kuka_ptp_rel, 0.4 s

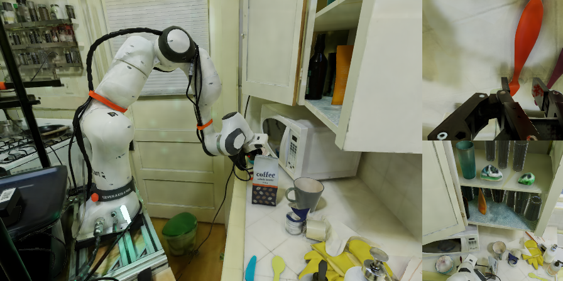R joints 19 37 -25 -131 -15 198 32, 628 -61 23, 51 -16 -84, 25 97 -3, 34. Camera 6 -685 529, 44 82 -37, 88 -48 -4

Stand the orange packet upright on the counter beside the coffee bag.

PTP_REL {A1 -0.35, A2 -0.44, A3 0.29, A4 0.06, A5 -0.27, A6 -0.63, A7 0.15}
GRIP(32.9)
